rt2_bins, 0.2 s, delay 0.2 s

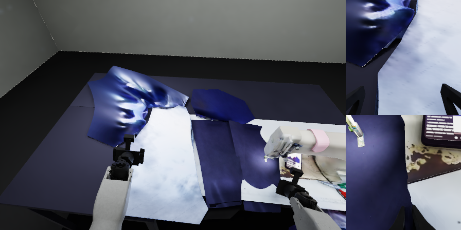R 506 -473 15, 68 -22 -70, -35 -94 -5, 9. L 607 272 151, 81 5 -58, -3 -99 -13, 89. Base. Camera 157 61 865, 69 1 -72, 1 -100 -1

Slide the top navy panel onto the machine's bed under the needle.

0 128 128 127 128 128 128 255 128 128 128 128 128 128 2 128 128 128
